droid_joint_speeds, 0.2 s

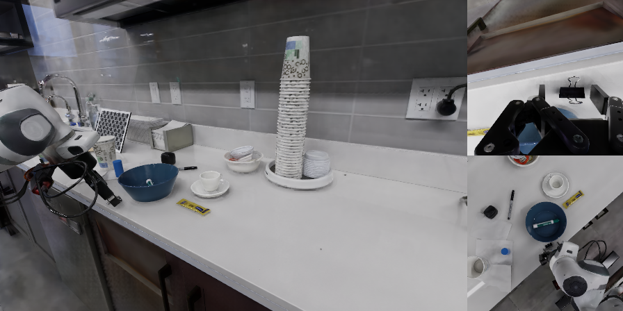R joints -66 -18 85 -169 -16 188 53, 402 90 15, 40 -12 -91, 25 97 -1, 63. Camera 121 -549 347, 77 54 -33, 57 -82 -3

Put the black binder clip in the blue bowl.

[-0.01, -0.02, 0.03, 0.01, 0.01, -0.02, 0.01, 0.74]
